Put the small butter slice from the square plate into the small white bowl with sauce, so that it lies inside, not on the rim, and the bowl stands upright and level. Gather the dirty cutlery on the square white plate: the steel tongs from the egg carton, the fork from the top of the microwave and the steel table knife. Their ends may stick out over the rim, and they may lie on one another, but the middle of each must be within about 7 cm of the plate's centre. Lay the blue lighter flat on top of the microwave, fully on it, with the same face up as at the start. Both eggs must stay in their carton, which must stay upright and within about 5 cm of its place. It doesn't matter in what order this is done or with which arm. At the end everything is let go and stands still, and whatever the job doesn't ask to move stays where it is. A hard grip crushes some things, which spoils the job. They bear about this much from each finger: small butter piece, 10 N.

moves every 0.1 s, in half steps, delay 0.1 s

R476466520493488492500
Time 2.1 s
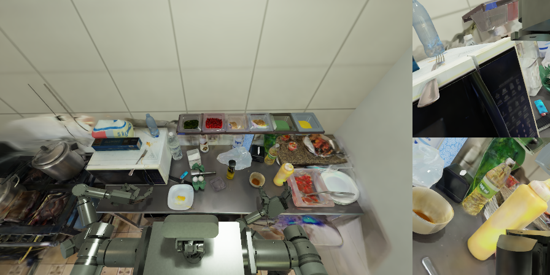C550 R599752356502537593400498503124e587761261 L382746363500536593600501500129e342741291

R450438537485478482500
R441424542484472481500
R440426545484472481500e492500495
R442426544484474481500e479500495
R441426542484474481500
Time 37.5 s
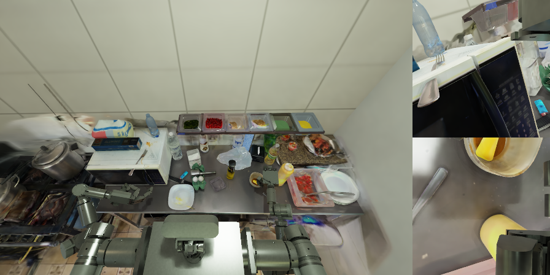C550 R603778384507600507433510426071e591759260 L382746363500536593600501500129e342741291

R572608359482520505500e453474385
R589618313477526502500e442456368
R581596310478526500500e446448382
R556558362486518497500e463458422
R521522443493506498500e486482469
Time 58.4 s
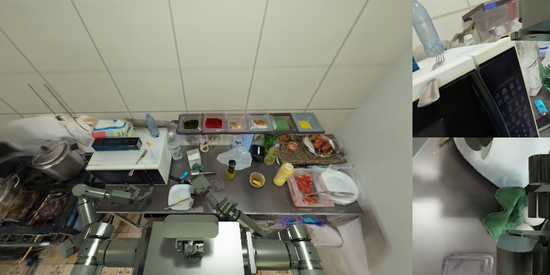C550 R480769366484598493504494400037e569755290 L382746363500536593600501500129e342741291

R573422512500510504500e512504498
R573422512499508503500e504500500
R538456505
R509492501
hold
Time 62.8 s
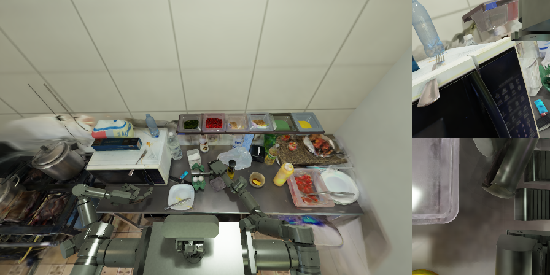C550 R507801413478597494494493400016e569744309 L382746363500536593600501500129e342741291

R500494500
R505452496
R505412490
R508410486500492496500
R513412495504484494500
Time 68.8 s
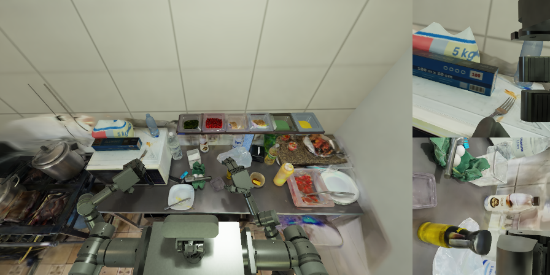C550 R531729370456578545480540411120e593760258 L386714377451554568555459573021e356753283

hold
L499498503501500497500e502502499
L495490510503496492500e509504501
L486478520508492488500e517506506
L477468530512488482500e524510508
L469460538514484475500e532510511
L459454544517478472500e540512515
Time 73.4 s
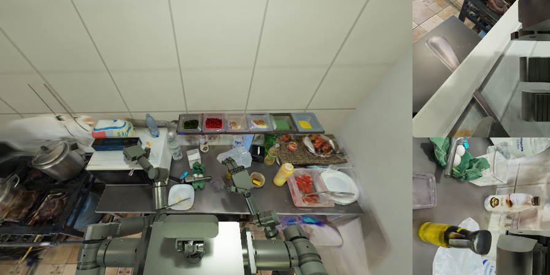C550 R531729370456578545480540411120e593760258 L377732406485599492408489538021e433734307

L500504500e485514499
L497506499
L497506499
L500504500
L500504500
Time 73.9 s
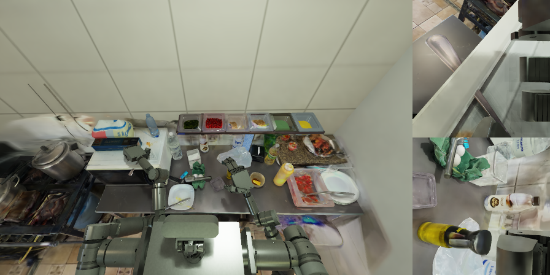C550 R531729370456578545480540411120e593760258 L376733406484598493408488538021e430736307

L499504498502502499500
hold
L500504500
L500504500
L500504500
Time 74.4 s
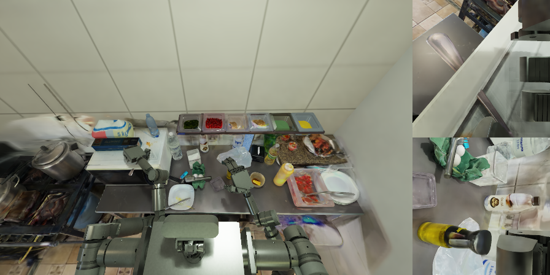C550 R531729370456578545480540411120e593760258 L376734406485599493408489538021e430737306

L498506501e489510498
L497506499e489510498
L499504498
L500504500
L500504500501500502500
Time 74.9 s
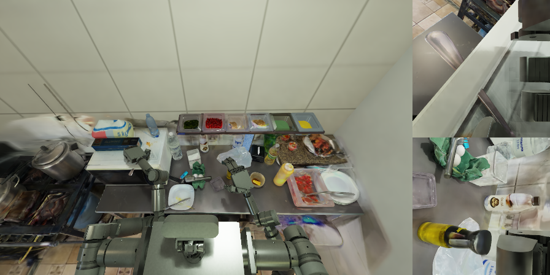C550 R531729370456578545480540411120e593760258 L376735406484599493409488539021e428738306

L499506498
L499506498
L500506500
L500504500
L500504500
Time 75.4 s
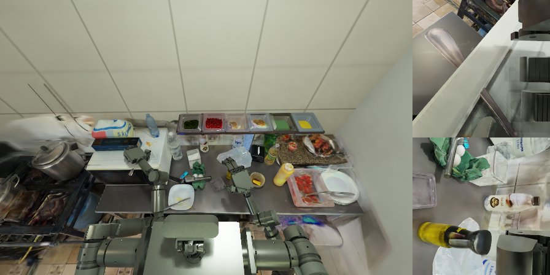C550 R531729370456578545480540411120e593760258 L376736406484599494409488539021e427739305

L500504500
L500506500
L500506500
L500506500
L500504500
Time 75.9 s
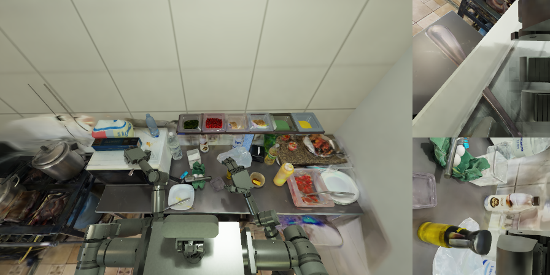C550 R531729370456578545480540411120e593760258 L376737406484599494409488539021e427740305

L500504500
L500504500
L500506500
L500506500
L500500500
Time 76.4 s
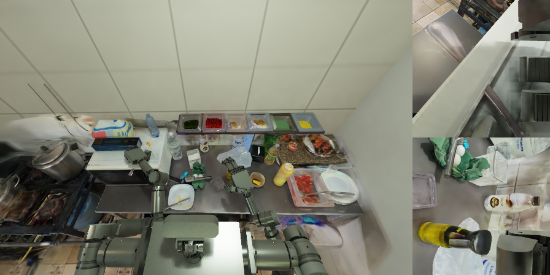C550 R531729370456578545480540411120e593760258 L376738406484599494409487539021e427740304

L500500500
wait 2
L499502498500502500496
L499504498
L500506500
L500506500
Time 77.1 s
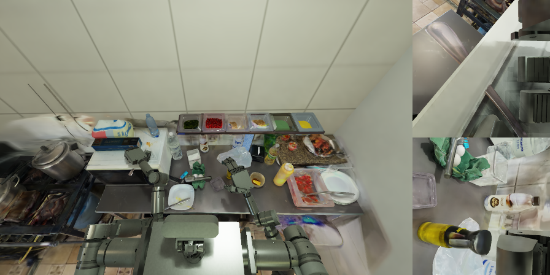C550 R531729370456578545480540411120e593760258 L376739406483598494409487540017e426741304

L499506498
L499506498
L500506500500502500489
L500506500500502500489
L500506500499500498506
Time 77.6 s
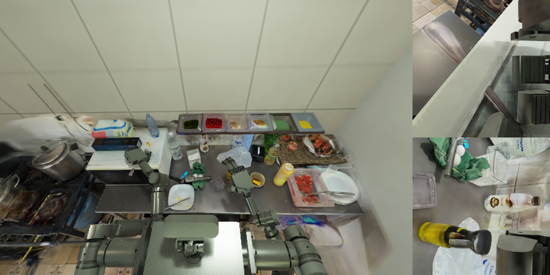C550 R531729370456578545480540411120e593760258 L376739406482598495410486540005e426741303

L500504500499500498506
L499504498500500500506
L501504497500500500506
L500482500500500500506
L500460500500500500506
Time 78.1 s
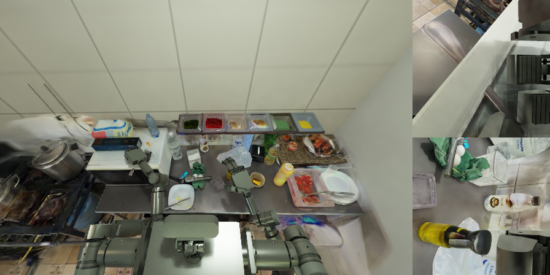C550 R531729370456578545480540411120e593760258 L376739406483598495410486540003e426741303

L502474499499500498506
L500492500501500497506
L500500500500500500506
L500500500500500500506
L500500500500500500506
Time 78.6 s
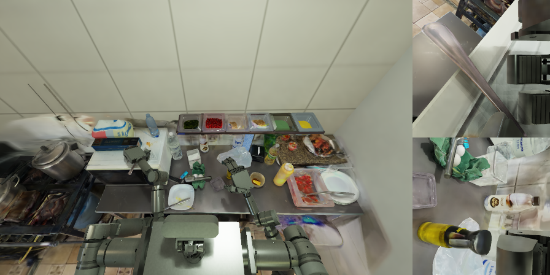C550 R531729370456578545480540411120e593760258 L376735406484599494409487540003e427739305

L500500500500500500506
L500500500500500500506
L497496499503502503506e493508494
L495482498508504510506e475524486
L494468496516508519506e452540476
L506458493525514527506e429554461
L529458487527524530506e409560447
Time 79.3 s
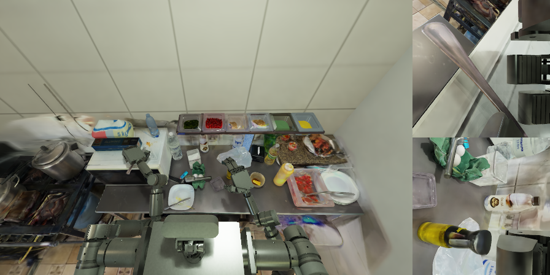C550 R531729370456578545480540411120e593760258 L375730405475597505413475542003e420745301

L560464477526536533506e390558433
L591484463522546530506e378548423
L621508442517556528506e365534413
L637534421510562520506e365514413
L636554398501564513506e367494416
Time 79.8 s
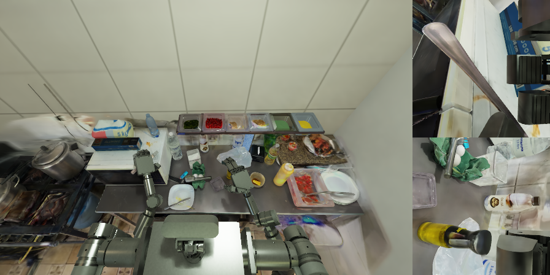C550 R531729370456578545480540411120e593760258 L399726395462584540445445563003e390757282

L626564383490562508506e377478425
L609566378485558501506e393468439
L589560382482550498506e410464451
L558544407485534499506e438470468
L531526443491518499506e465480481
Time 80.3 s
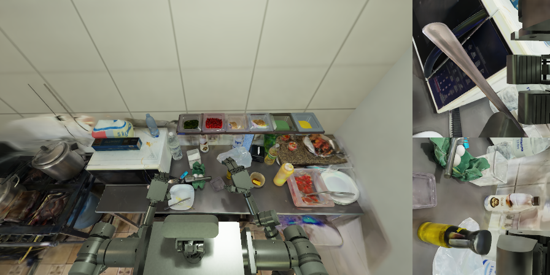C550 R531729370456578545480540411120e593760258 L429741365484587547486451586003e361752265

L511508479496506500506e487492494
L500500496500502500506
L500500500500500500506
L498500501500500500506
L500502500500500500506
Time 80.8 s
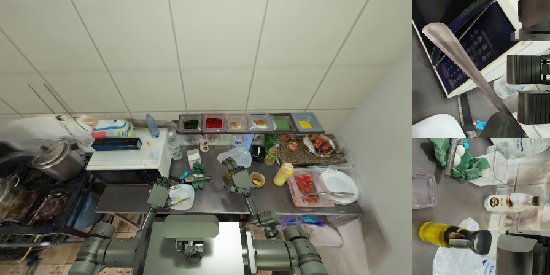C550 R531729370456578545480540411120e593760258 L432743359487588545492454588003e357750263

L500500500501500502506
L506506504500502500506e501502502
L514528514499504503506e507504508
L525554525498506505506e515510516
L533578536495508508506e523512521
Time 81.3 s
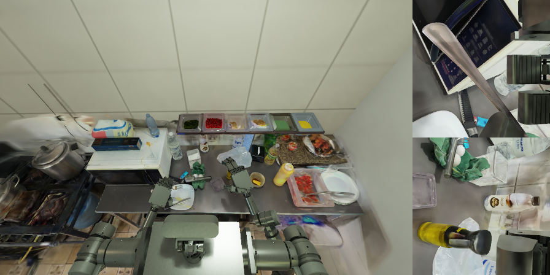C550 R531729370456578545480540411120e593760258 L434748361487589544494455589003e358750264

L534604545490508513506e528514528
L531622548485508512506e529514532
L522634547481508512506e531514531
L512634542478506511506e529512532
L502632533476504509506e527508530
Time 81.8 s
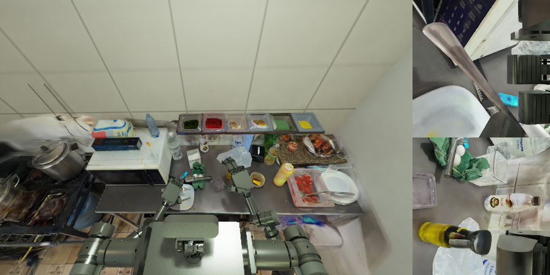C550 R531729370456578545480540411120e593760258 L442779373482593533505468594003e365754271

L497612525477502507506e523506526
L492588518481500507506e519504521
L494550511489500504506e511502513
L497518503496500501506e504500505
L498502501500500500506
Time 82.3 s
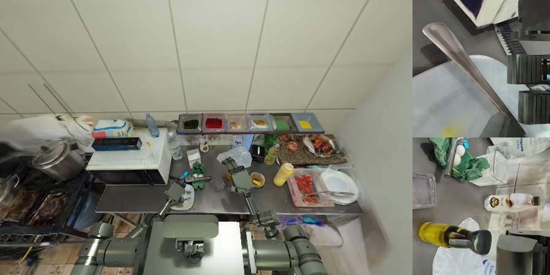C550 R531729370456578545480540411120e593760258 L441802378477596517507484598003e370755277

L498500501500500500506
L500500500501500502506
L500502500500500500506
L498512501500500500506
L501520502501500502506
L501522502500500500505
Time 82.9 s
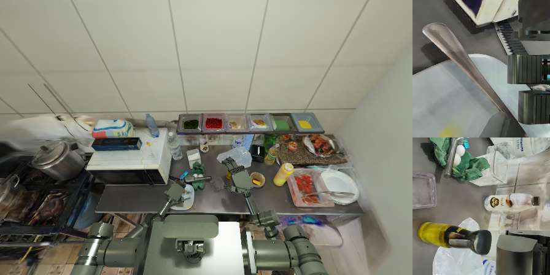C550 R531729370456578545480540411120e593760258 L441804378477596517507484598003e370755278

L500522500
L501520502501500502506
L501518502501500502506
L500506500500500500521
L500498500500500500522
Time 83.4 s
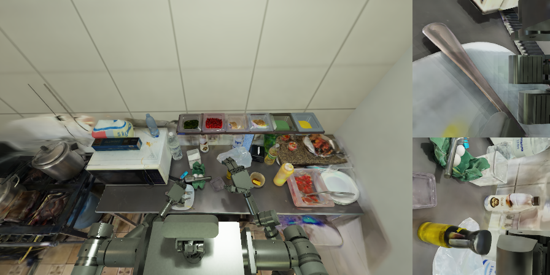C550 R531729370456578545480540411120e593760258 L441809378477596517507484598008e371755280

L498488501500500500509
L498478501
L497450510494498496508
L497424520489498494508
L504432537478496487522
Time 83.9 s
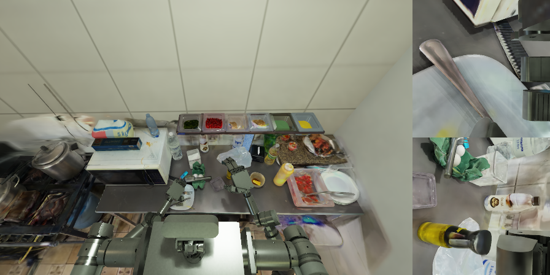C550 R531729370456578545480540411120e593760258 L441800380478596515506486599026e375755278

L510442554469492482519
L514446559467492481526
L521440559466490479519
L506466536481494490508
L505488509
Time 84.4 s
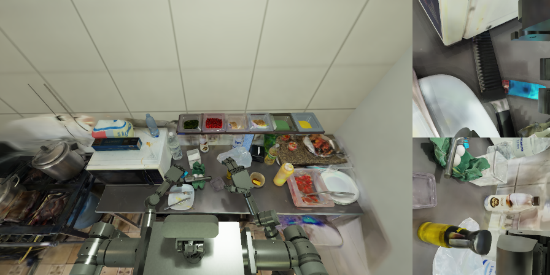C550 R531729370456578545480540411120e593760258 L443784395493599489499511599063e409756279

hold
hold
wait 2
L495512508495498498500e506498510
L486534525480490493500e520488541
L487554537464484484500e537474574
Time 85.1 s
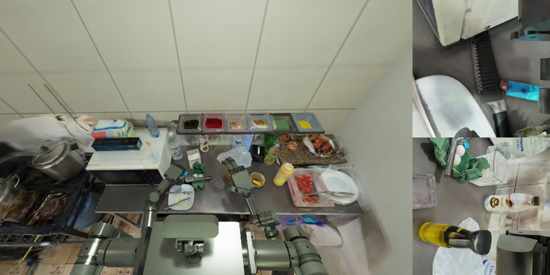C550 R531729370456578545480540411120e593760258 L442786396495598483497517599063e412754283

L500554534455484477500e548460591
L526546518450486470500e547450589
L549524505456492470500e540450577
L542506499472498479500e526466546
L519498499490500491500e511486517
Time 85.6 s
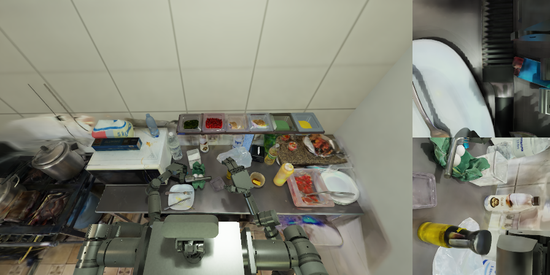C550 R531729370456578545480540411120e593760258 L447797401520583447495555584063e422745302

hold
hold
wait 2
L506504498
L509508496
L511508496
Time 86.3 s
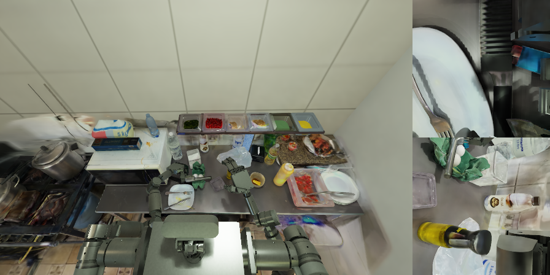C550 R531729370456578545480540411120e593760258 L449797401522580445497557582063e423743304

L509506496
L509506496
L508504499
L508504499
L507506497
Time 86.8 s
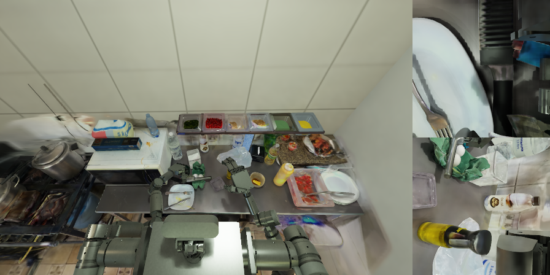C550 R531729370456578545480540411120e593760258 L451799400522581445497557582063e424743303

L506504498
L504502499
L506502498500500500492
L506502500500500500492
L506502500
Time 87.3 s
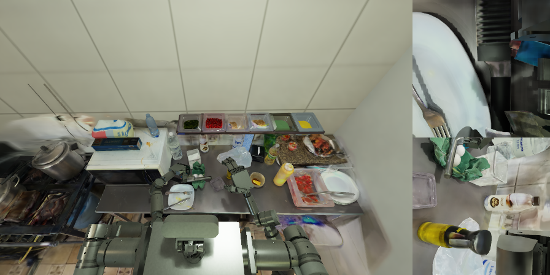C550 R531729370456578545480540411120e593760258 L453799400522581446496557582056e425743303

L504502500
L504502500
L504500500
L504500500
L504502500
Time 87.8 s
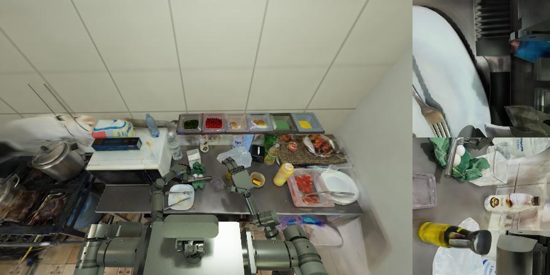C550 R531729370456578545480540411120e593760258 L454800400522581445497557582054e425743303

L504502499
L506500500
L506500500
L504500500
hold
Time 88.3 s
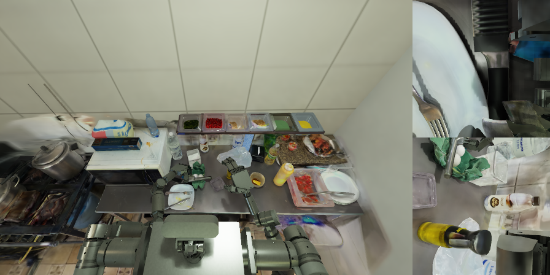C550 R531729370456578545480540411120e593760258 L455800400522581445497557582053e426742303

hold
hold
hold
L502498499500500500483
L504498499500500500483
L503498501500500500487
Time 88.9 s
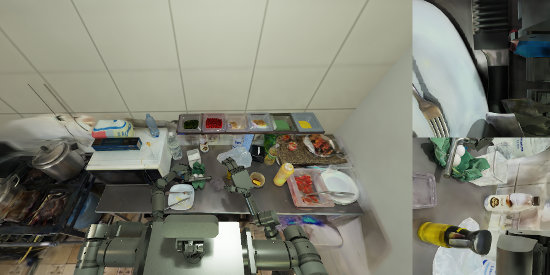C550 R531729370456578545480540411120e593760258 L456800400522581445497557582034e426742303

L502498499500500500483
L500500500500500500505
hold
hold
hold
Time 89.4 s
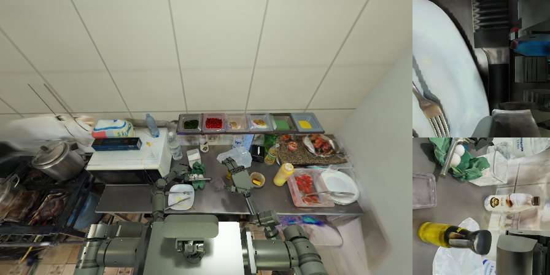C550 R531729370456578545480540411120e593760258 L456800400522580445497557582020e427742303

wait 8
L500484500
L500466500
L501458497506500498500
L502454493510500494500
L497454493510498494500
L501452491512500493500
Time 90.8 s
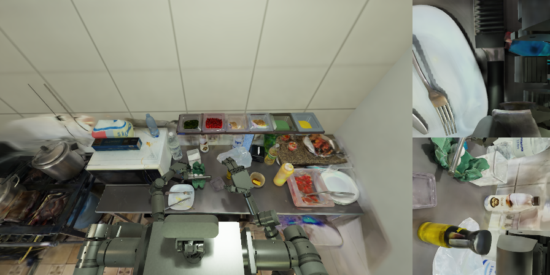C550 R531729370456578545480540411120e593760258 L456790399524583449497553585020e429742300

L502474495507500495500
L501496497
hold
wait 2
L498498490
L496496478504500500500
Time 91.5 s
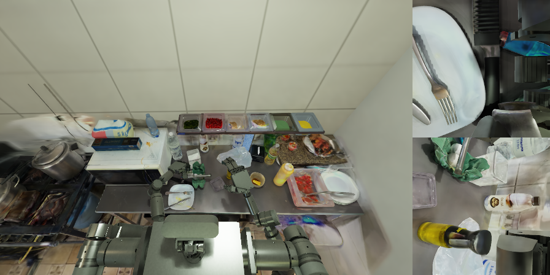C550 R531729370456578545480540411120e593760258 L456785398527584453499549587020e430743296

L495498472
L497498471504498500500
L496496474
L499498481e489512478
L497498482503500501500e486514475
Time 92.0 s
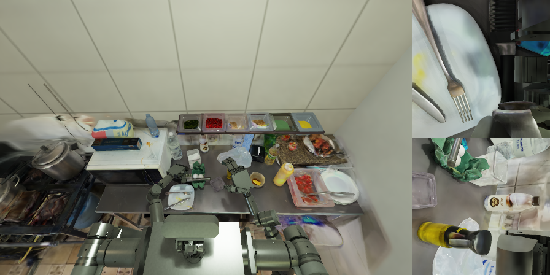C550 R531729370456578545480540411120e593760258 L455785391527585456498547588020e430745288

L494498474505500502500
L495498472504500500500
L496498474504498500500
L495498472504498500500
L495498472504500500500
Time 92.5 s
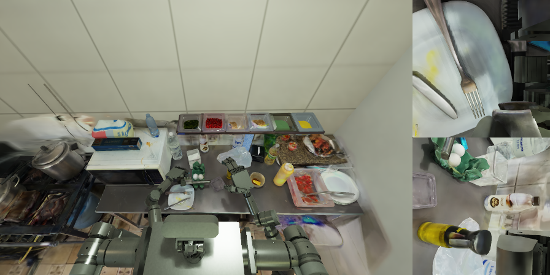C550 R531729370456578545480540411120e593760258 L454784385526588459497543590020e429748280

L498498479
L492500479503498501500
L485500478505498502500
L484500476507500502500
L484500476506498500500
